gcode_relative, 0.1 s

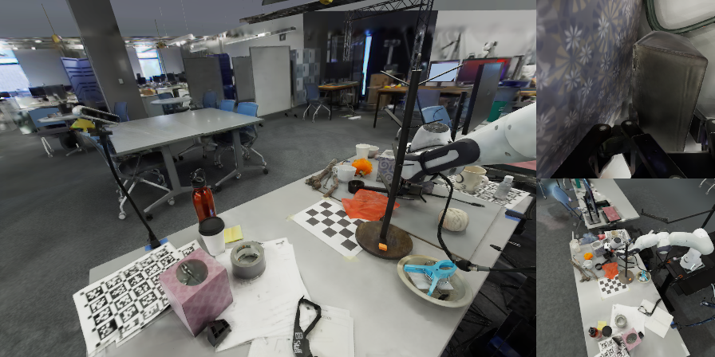R 723 -482 29, 26 -34 -90, -29 87 -41, 50. Camera 428 477 542, 71 -54 -45, -63 -77 -7

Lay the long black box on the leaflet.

G91 G1 X-5.0 Y3.5 Z14.9 A0.0 B0.0 C0.0 S10.4
